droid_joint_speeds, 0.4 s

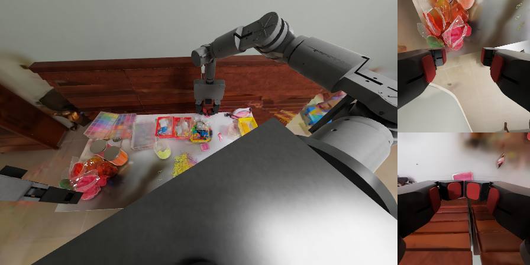R joints -5 79 123 35 141 -57 43, 621 -410 -9, 0 0 -100, 55 84 0, 1. L joints -156 -65 139 -112 -79 126 -33, 448 370 216, 0 1 -100, -71 -70 -1, 106. Torso joints 526. Base. Head -32 58. Camera 131 -31 735, 45 -28 -85, -53 -85 0

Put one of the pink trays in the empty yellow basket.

[-0.03, 0.02, 0.00, -0.09, 0.04, -0.05, 0.16, 1.00, 0.00, 0.00, 0.00, 0.00, 0.00, 0.00, 0.00, 0.00, 0.000, 0.000, 0.000, 0.000, 0.00, 0.00]
